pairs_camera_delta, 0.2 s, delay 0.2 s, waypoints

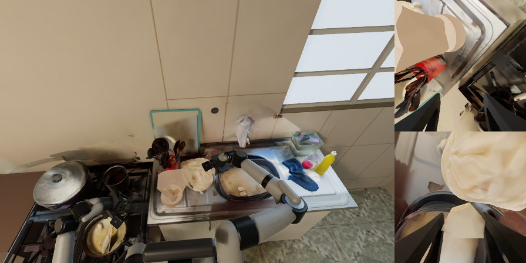R 98 223 1074, -29 65 70, -41 -75 52, 40. L -331 329 871, 44 27 85, -62 79 7, 47. Camera 1221, -2 -71 -71

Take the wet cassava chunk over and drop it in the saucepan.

R: position x=-16 y=-1 z=-29 rotation rx=-2.3 ry=-0.8 rz=+1.5 grip=-40 | L: position x=+46 y=-27 z=-10 rotation rx=+2.4 ry=+5.5 rz=-0.3 grip=+1
